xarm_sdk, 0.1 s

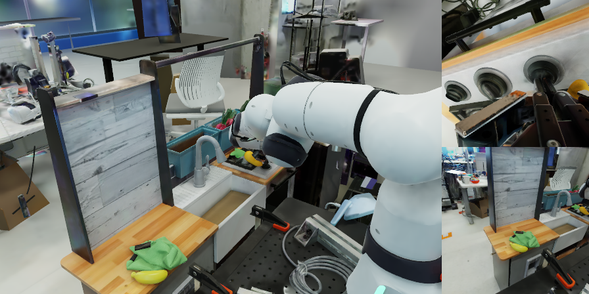R 595 -576 47, 22 -39 -89, 43 86 -27, 2. Camera -29 538 724, 55 -71 -44, -79 -61 0
arm.set_servo_cartesian([594.6, -576.2, 46.5, -163.2, 21.0, 160.0])
arm.set_gripper_position(24)

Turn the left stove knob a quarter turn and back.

arm.set_servo_cartesian([592.7, -575.0, 44.8, -167.5, 23.2, 148.3])
arm.set_gripper_position(0)
